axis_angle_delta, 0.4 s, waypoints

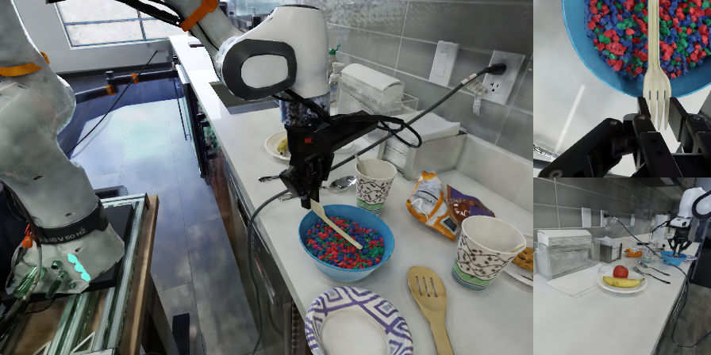R 475 -78 95, 5 -12 -99, -86 -50 1, 23. Camera 300 -535 469, 15 82 -55, 98 -21 -4

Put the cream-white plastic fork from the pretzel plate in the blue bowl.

position: -0.4 0.2 -0.9; rotation: -0.47 -0.30 -0.83 1.3; gripper: 0.0
